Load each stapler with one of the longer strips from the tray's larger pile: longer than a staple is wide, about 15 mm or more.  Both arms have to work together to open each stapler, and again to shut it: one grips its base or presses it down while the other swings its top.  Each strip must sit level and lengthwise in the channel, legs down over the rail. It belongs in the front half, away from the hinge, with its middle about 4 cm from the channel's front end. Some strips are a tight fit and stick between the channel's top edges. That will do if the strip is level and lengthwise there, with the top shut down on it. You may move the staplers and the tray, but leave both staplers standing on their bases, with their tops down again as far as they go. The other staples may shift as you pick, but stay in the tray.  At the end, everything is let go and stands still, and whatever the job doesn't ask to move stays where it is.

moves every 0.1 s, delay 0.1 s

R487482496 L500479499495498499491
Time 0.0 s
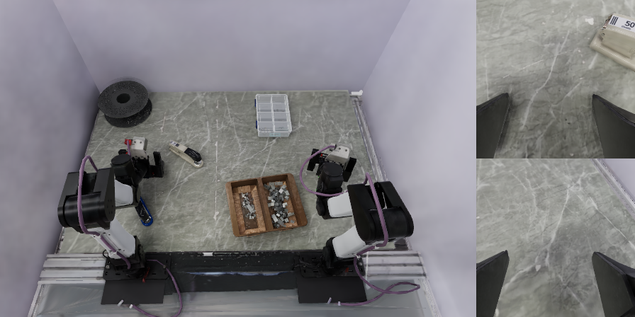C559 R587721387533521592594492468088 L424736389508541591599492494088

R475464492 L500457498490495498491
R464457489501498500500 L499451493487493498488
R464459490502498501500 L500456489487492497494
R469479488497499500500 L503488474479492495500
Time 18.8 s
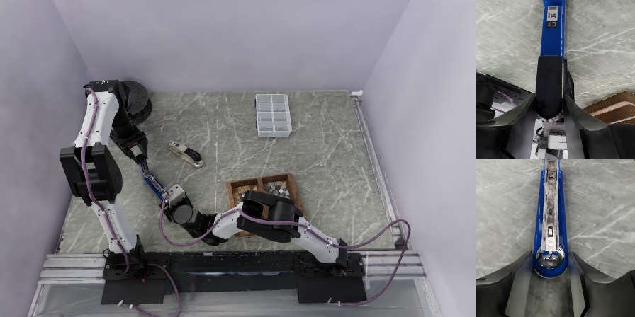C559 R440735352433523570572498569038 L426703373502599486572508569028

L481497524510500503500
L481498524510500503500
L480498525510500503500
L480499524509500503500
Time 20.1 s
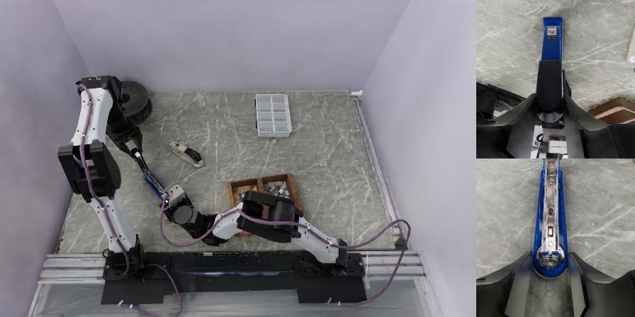C559 R441735352434523571573497569038 L421703379501600492572505570028

L499501504
L504500499
L506500496
L508499493497501497500
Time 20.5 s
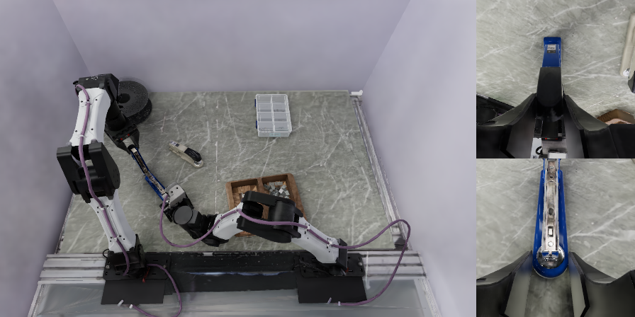C559 R441735352434523571573497569038 L418703383497600498571504570028

L509499491496501497500
L508499491496500497500
L507499491496500497500
L506499491496500497500
L506499491496500497500
R499500501500500501514 L504500494496500497490
R499500501500500501513 L501501498496500497490
R501485499499499500513 L501501499497500498490
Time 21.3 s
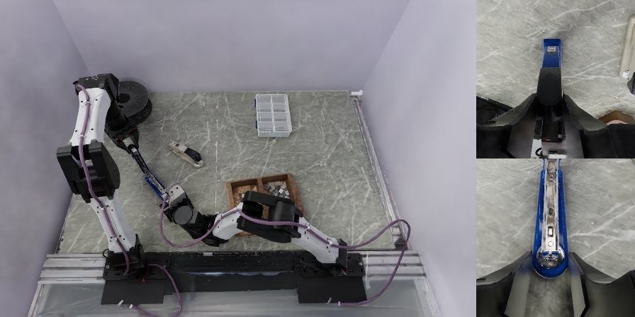C559 R441735352434523571573497569043 L418704383497600498571504570028

R503470497499497499500 L500501499497500498490
R505456495498496497500 L499500497
R503454497499497500500 L499500497
R510452500498495500500 L499500497
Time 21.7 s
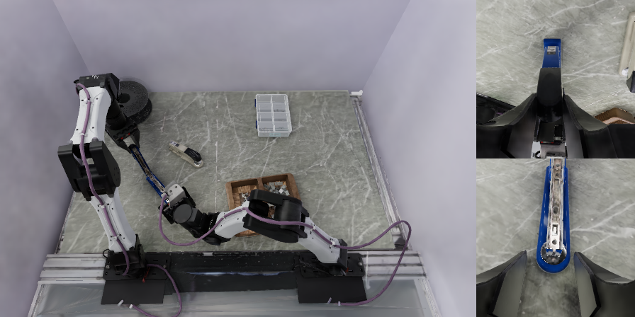C559 R442732350432529568570495572049 L418704383499600496571504570027

R521459500497493498500 L499500497
R527468500497492495500 L499500497
R534473504497491495494 L499500497
R538480508497490495494 L499500498
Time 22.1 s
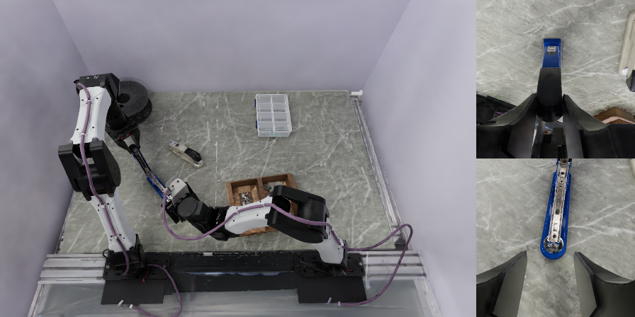C559 R448722346428535560563496577049 L418704383499600496571504570027

R544490508497489493495
R532492507498491495500
R529490506498490496500
R530489504498489497500
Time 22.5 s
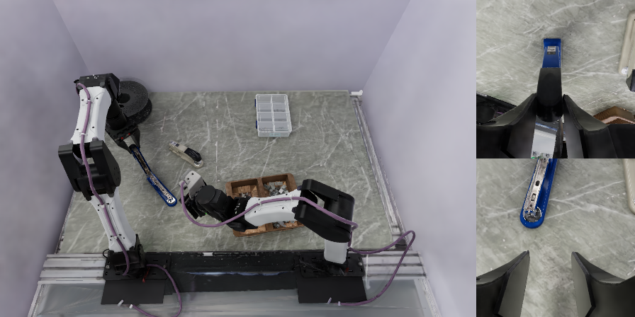C559 R461721346427545551556496583044 L418704383499600496571503570027

R539491505498488495500
R531488507500491497500
R529488506500489497493
R531491504499488496493
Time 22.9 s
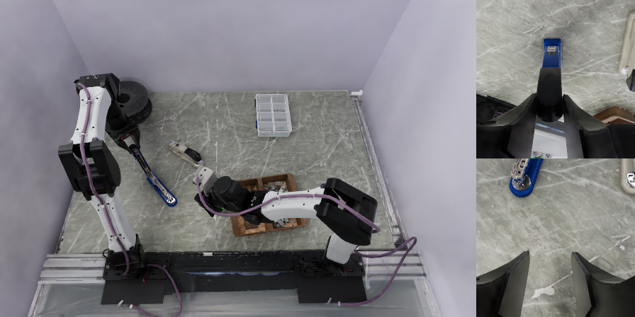C559 R473721346426553542548497588043 L418704383500600496571503570027

R540495504498487494494
R532493505499489496500
R531493503499488496500
R533495501499487495500
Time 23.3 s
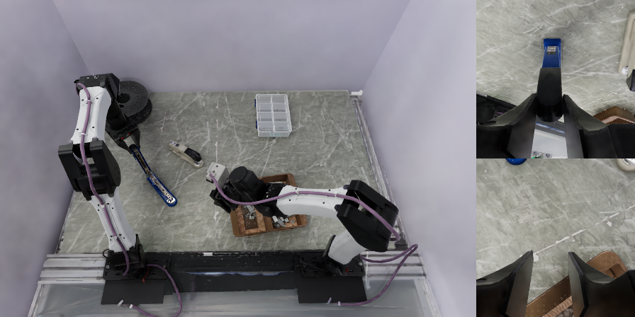C559 R484721346426559532539499592037 L418704383500600496571503570027

R541498502498486493500
R533496503499488496500
R532496502499487495493
R535499499498486494493
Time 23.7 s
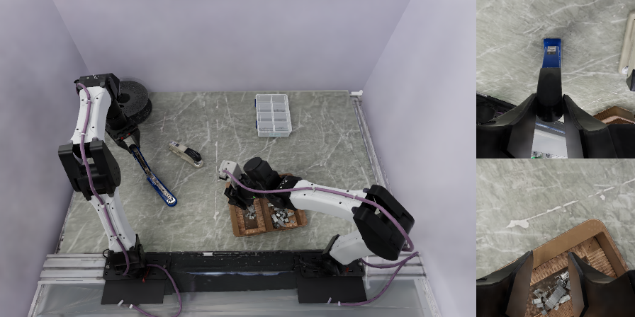C559 R496721346428565522530501595036 L418704383500600496572503570027

R542500500497485493494
R533497501499487496500
R532495500499486496500
R533494500499484496500
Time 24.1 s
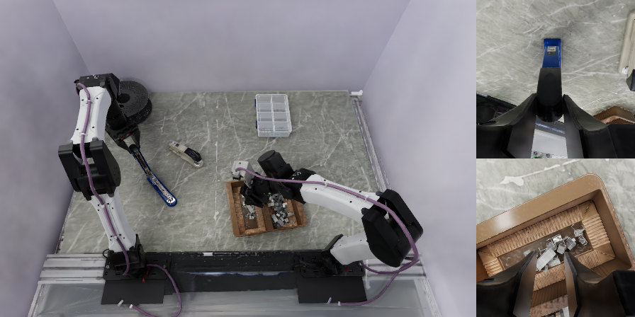C559 R508723345432573511521505598029 L418704383500600496572503570027

R537493503499484495500
R529489506500486497500
R523488505501486498493
R519489504501487499493
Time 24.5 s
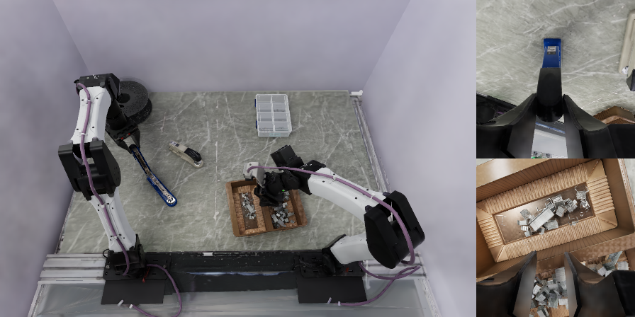C559 R520724344437578500511509599028 L418704383500600495572503570027

R519491505500489499494
R516493506500491500500
R512494506500492500500
R509495506501493500500
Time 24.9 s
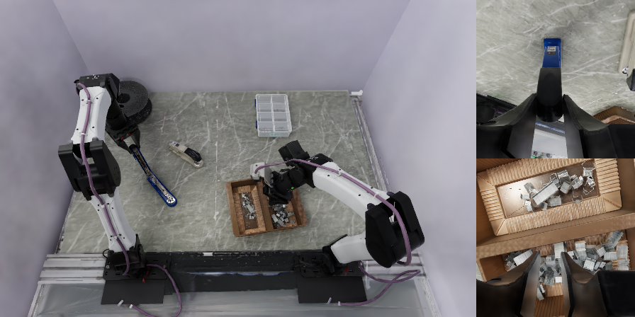C559 R527723342440580494504511599022 L419704383500600495572503570027

R507494508501494501500
R506493509501494501500
R506493510501495502500
R505494510501495502500
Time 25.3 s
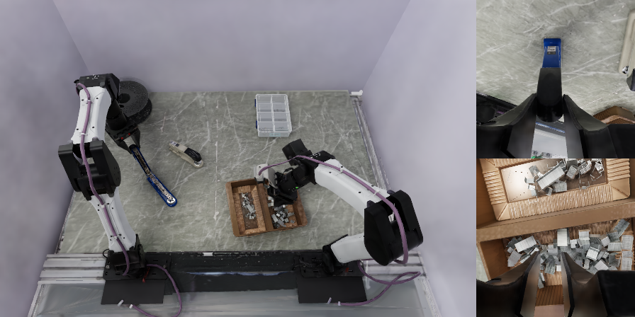C559 R531724342443582490499512599022 L419704383500600495572504570027

R503494509501496502500
R499494510502497503500
R497493510502498503500
R496493511502499503500
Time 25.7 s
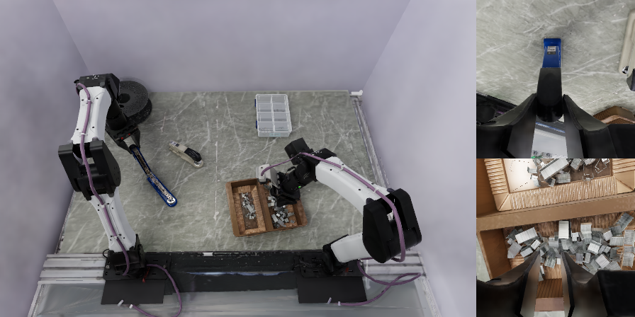C559 R533724341444582487496513599022 L419704383500600495572504570027

R496493511502500503500
R495493512502500504500
R496495510502500503500
R497497507
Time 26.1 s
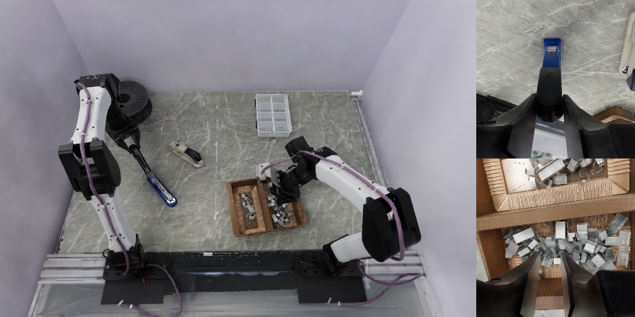C559 R533723343443582488496512599022 L419704383500600495572504570027

R498499503
R498499502
R499499502
R499500502
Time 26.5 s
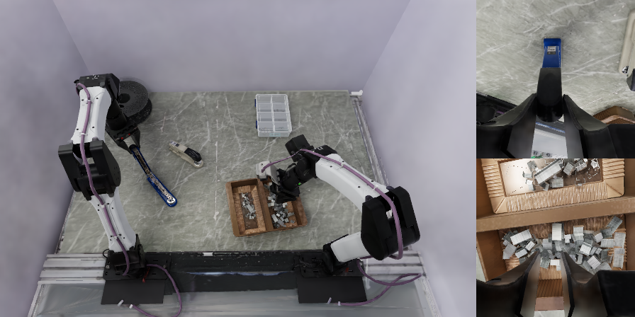C559 R532722343442581488495512599022 L419704383500600495572504570027

R499500502
hold
hold
hold
hold
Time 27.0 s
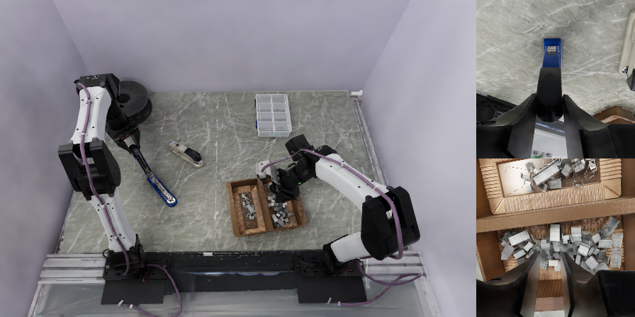C559 R532722344442581488495511599022 L419704383500600495572504570027

hold
R496508499501500501500
R492515499502500502500
R490519498502500503500
R491523494
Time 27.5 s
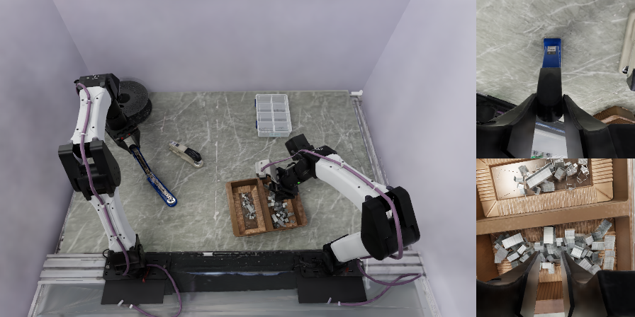C559 R531723346441580491495508600022 L419704383500600495572504570027

R491521493499501502500
R492518494
R494516494
R495514493499501501500
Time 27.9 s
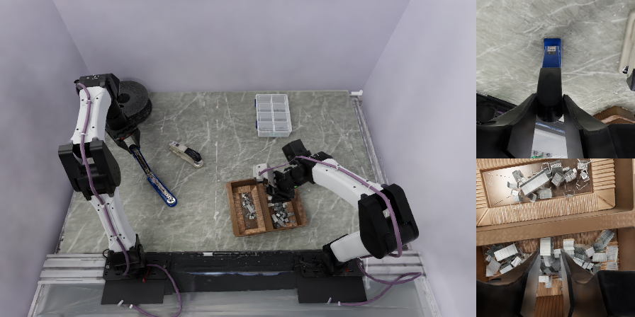C559 R529727346440579492495506600022 L419704383500600495572504570027

R497515492
R499516491
R499515491
R500513492
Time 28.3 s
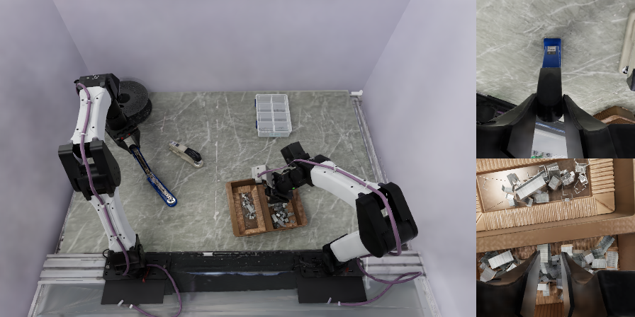C559 R528730346438579494496504600022 L419704383500600495572504570027

R500511491497500499500
R501509490497500499500
R501508489496500499500
R501508489496500499500
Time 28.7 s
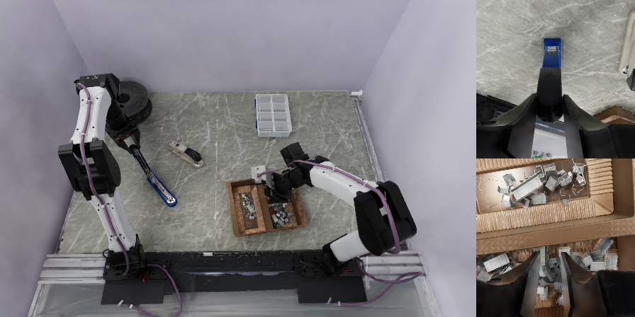C559 R527731347438578495496504600022 L419704383500600495572504570027

R501508489496500499500
R501507490497500499500
R501504493
R500501497
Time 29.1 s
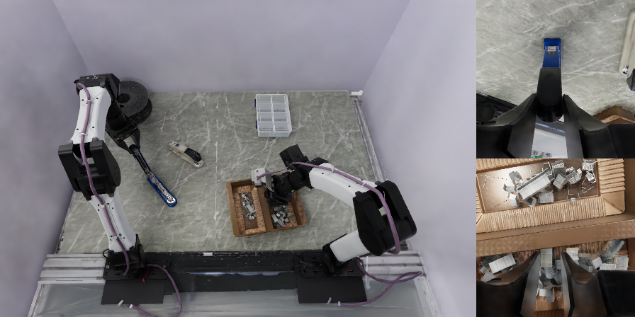C559 R528733344439579492496507600022 L419704383500600495572504570027

hold
hold
hold
R500499501500500500478
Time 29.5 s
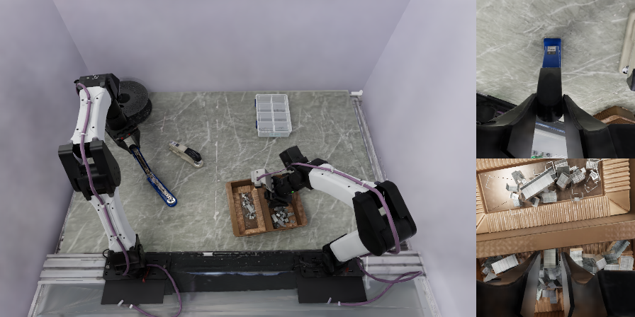C559 R528733344439579492496507600022 L419704383500600495572504570027

R500499501500500500478
R500499501500500500487
R500499501500500500488
R500499501500500500488
R500499501500500500488
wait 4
R500498500
R500496500
R500492500
R499488501
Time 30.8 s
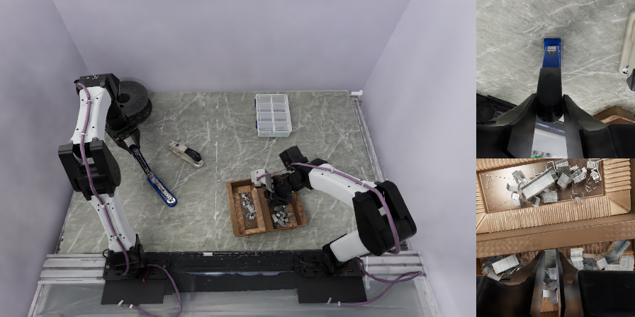C559 R528733344439579491496508600012 L419704383500600495572504570027

R499466502
R498445502
R485437503503504502490
R473441501503508503490
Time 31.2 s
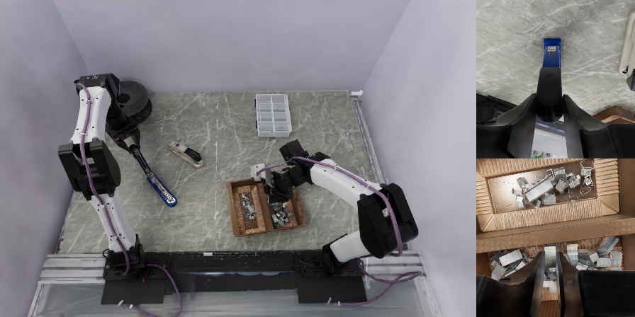C559 R527724346438578493496507600012 L419704383500600495572504570027

R464467497500512503490
R461487500499516501490
R459497509501520502490
R470498515503518502490
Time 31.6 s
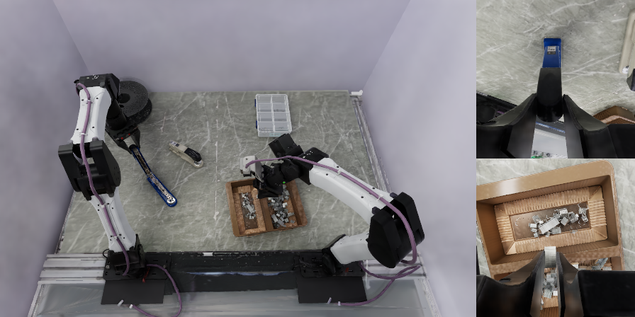C559 R515712343435576495500506600012 L419704383500600495572504570027

R467499520505519503490
R464499521506520503490
R455500521507521504490
R464498519506517504490
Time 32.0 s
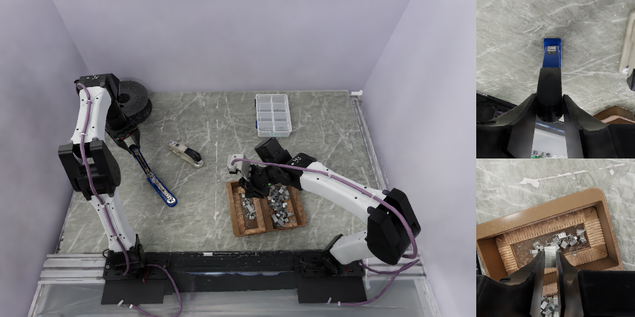C559 R505713344434575504513506599012 L419704383500600495572504570027

R463495524507519505490
R460490527508520507490
R450489527510521508490
R459489522509516507490
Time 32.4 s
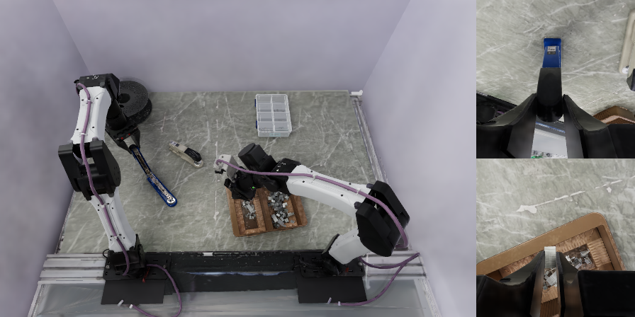C559 R495715345435575512524506597012 L419704383500600495572504570027

R459489524509518507490
R458488526509520508490
R450489527510522509490
R460490522509517508490
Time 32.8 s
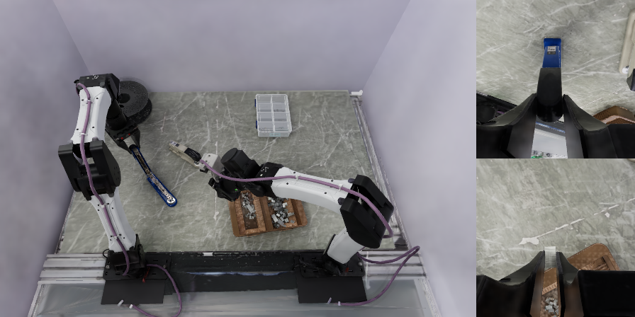C559 R483716347435573522535503594012 L419704383500600495572504570027

R460490522509518509490
R459489525509520509490
R450489527510522510490
R460489522509518509490
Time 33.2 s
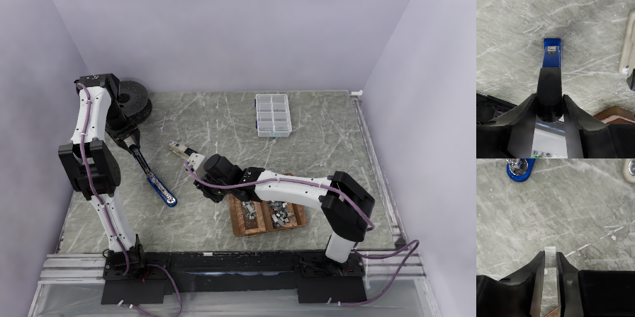C559 R474718349436571529543502590012 L419704383500600495572504570027

R461490520509518509490
R461489522509520509490
R451488525510522511490
R462489523509518509490
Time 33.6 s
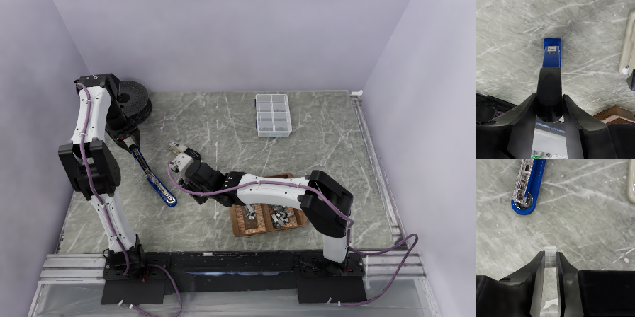C559 R460719351438567540554500584012 L419704383500600495572504570027

R464492519508518509490
R466492520508518508490
R461492522508518509490
R470494520508516507490
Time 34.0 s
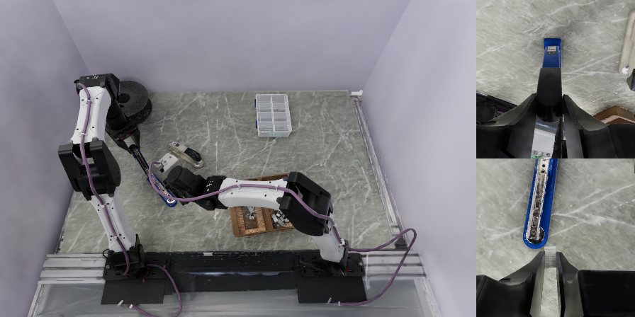C559 R448720353440563549563500578012 L419704383500600495572504570027

R477498515506512505490
R482497515506510504490
R483496516506509504490
R486497515505508503490
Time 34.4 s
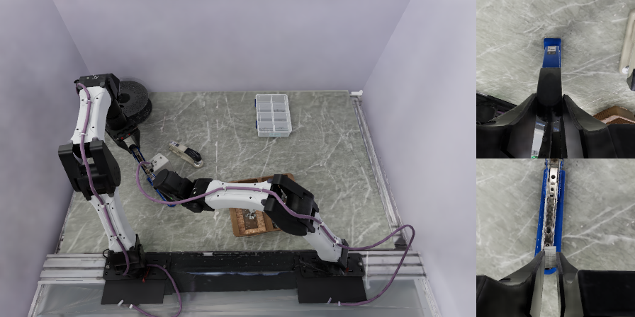C559 R440723355441561553567500574012 L419704383500600495572504570027

R489498512505507503490
R490497511505507503490
R491496511505506503490
R490495511505506503490
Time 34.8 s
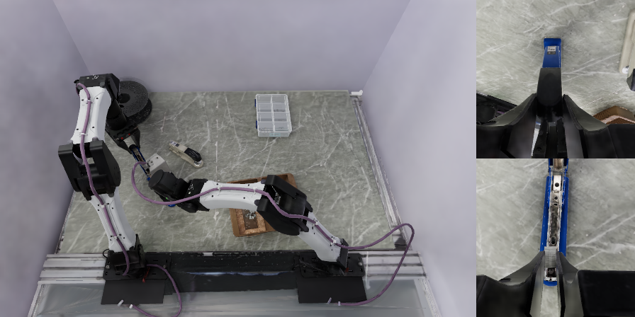C559 R437725356442561554568500573012 L419704383500600495572504570027

R490496511505506503490
R492495511505506502490
R495494510505506502490
R498493510504506502490
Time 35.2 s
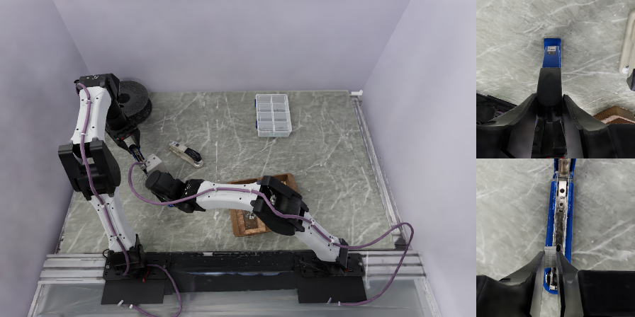C559 R435726357441560554568501573012 L419704383500600495572504570027

R499492510505507502490
R499491510505507503490
R499491510505506503490
R499492509504505503490
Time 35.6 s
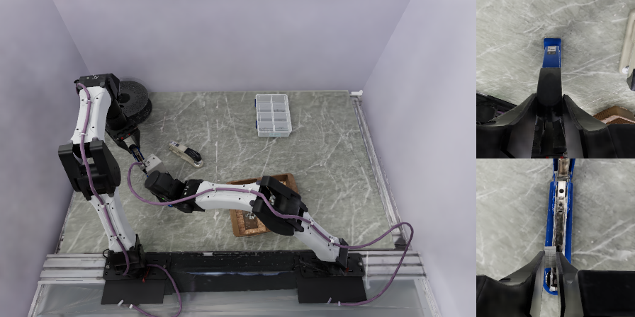C559 R435726357442560555569500573012 L419704383500600495572504570027

R498493508503504503490
R497494506503503503490
R497495504502502502490
R498498501
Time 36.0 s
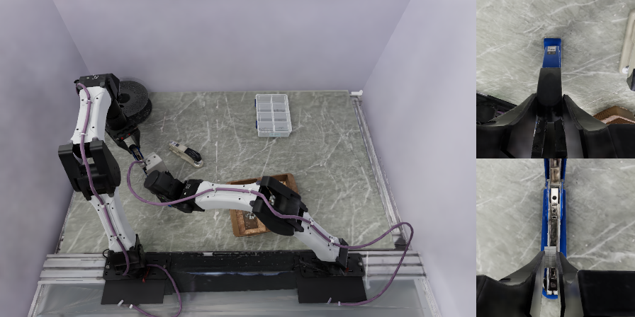C559 R435724359444557559572499569012 L419704383500600495572504570027

hold
hold
R500502498
R500502499
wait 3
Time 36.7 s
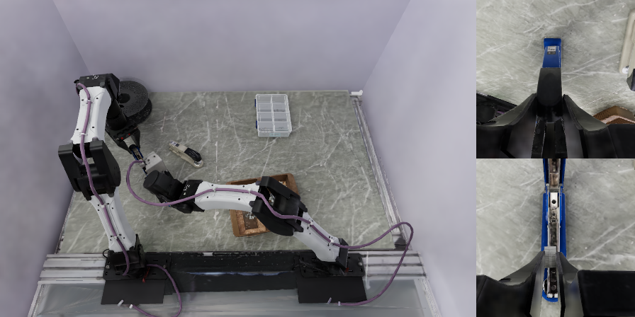C559 R434724359444556560572499569012 L419704383500600495572504570027

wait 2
R502502498
R504505497
R505507496
R507508496
R507509495
R506505496
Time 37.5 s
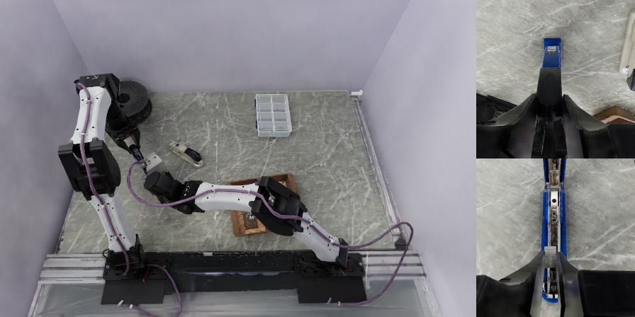C559 R435725359444556560572499569012 L419704383500600495572504570027

R505501497
R505501497
R505501497
R505500497
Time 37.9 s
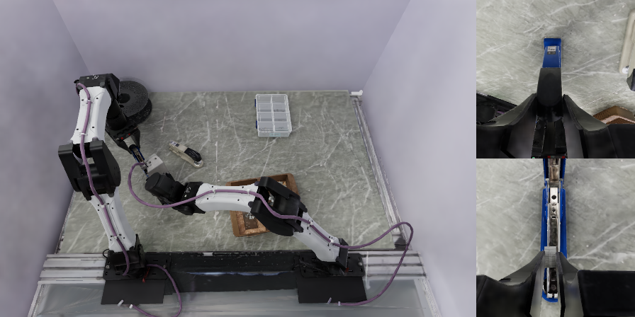C559 R435726359444557560572498569012 L419704383500600495572504570027

R502495498
R502496499
R502496499
R502496499
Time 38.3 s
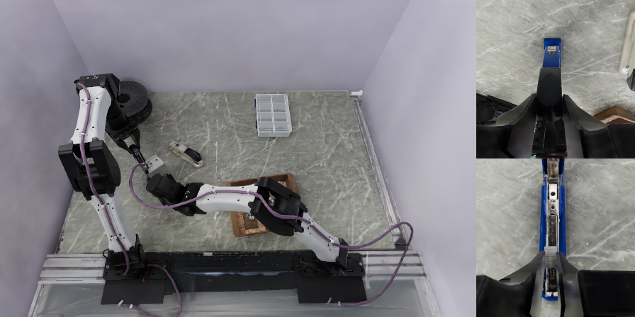C559 R436727358444556560572499569012 L419704383500600495572504570027

R502496499
R501496499
R500496500
R499497500
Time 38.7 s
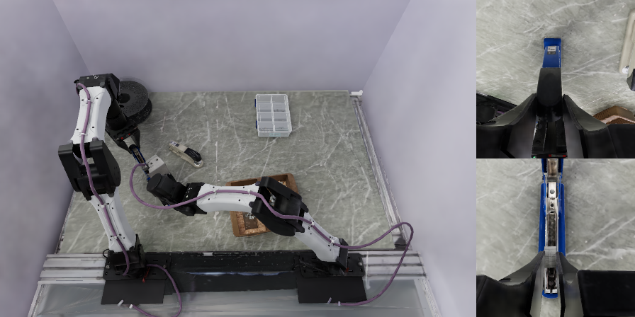C559 R436727358444557560572498569012 L419704383500600495572504570027

hold
hold
R499498501
R499498501
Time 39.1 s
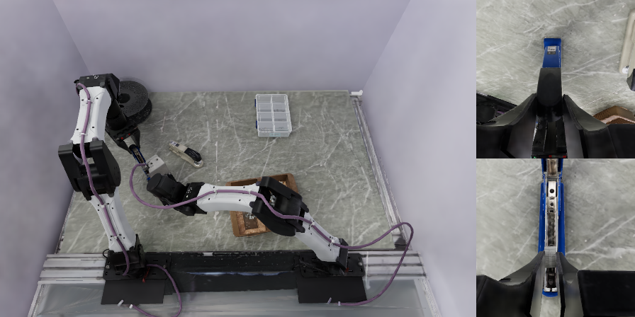C559 R436726358444557560572498569012 L419704383500600495572504570027

R499498501
R498498501
R499498501
R499498501
R499498501
R499500501
R499502501
R499505501
R499508501
R499508501
R499508500
R500509500
R500509500
R501510500
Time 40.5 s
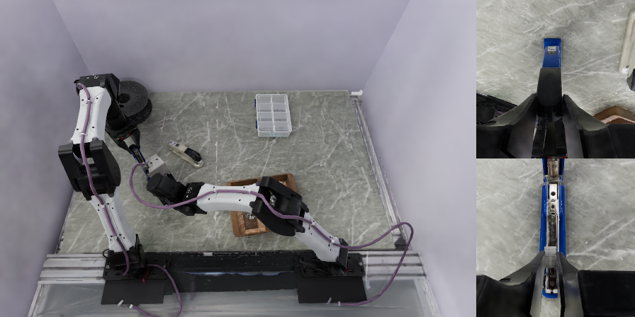C559 R436726358443556560572499569012 L419704383500600495572504570027

R501510500
R501510500
R501509500
R501508500
R501508500
